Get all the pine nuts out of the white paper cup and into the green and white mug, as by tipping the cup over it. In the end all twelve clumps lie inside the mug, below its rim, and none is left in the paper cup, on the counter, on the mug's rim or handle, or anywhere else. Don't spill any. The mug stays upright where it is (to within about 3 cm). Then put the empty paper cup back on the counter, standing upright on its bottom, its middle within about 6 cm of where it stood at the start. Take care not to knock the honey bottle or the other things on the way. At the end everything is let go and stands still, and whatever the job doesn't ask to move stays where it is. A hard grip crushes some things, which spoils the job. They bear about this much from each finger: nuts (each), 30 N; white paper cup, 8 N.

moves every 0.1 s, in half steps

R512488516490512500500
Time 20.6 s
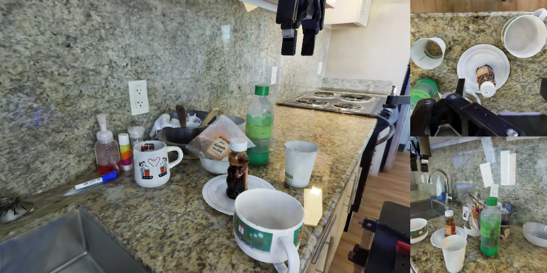C520 R540503358499600500434499425089e631423280

R524476532480524498500
R536474548470536496500
R538474560462540496500
R536488568460542494500
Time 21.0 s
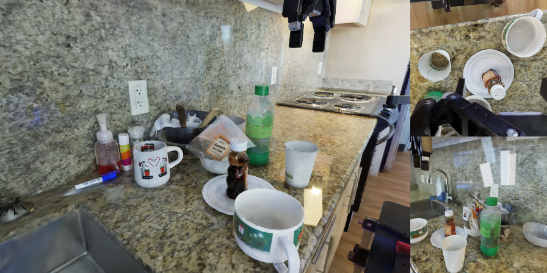C520 R546501363497599489423491436089e629422282

R532502572458544494500
R532520574458544492500
R532530574458544492500
R532542574458542492500
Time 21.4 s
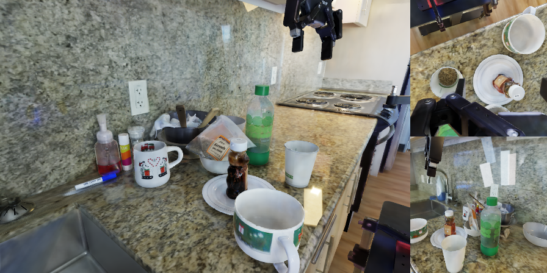C520 R553504372494596472412482456089e621419292

R530548572458542492500
R520536556468532494500
R518540554470530494500
R518544554470530494500
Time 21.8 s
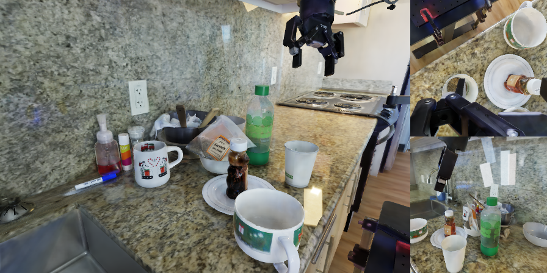C520 R558512380490591459406478474089e613418303

R516536546472526494500
R520544552470530494500
R522552554468532494500
R518546550472528496500
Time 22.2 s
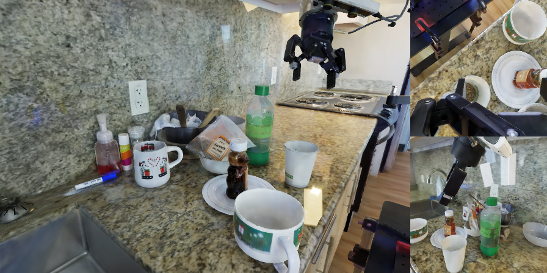C520 R562520386484585450403477491089e607419313

R520556552470528496500
R520560554470530496500
R518552550472526496500
R520560552470528496500
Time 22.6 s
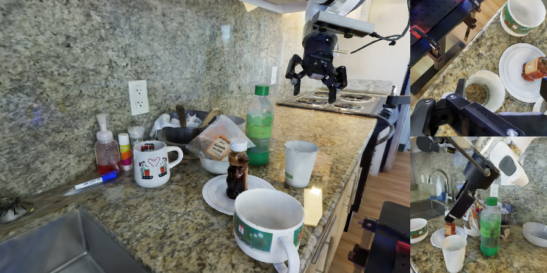C520 R566529391478579443403478507089e601422325

R520564554468530496500
R514556548472526496500
R516562548470528496500
R516568550468530496500
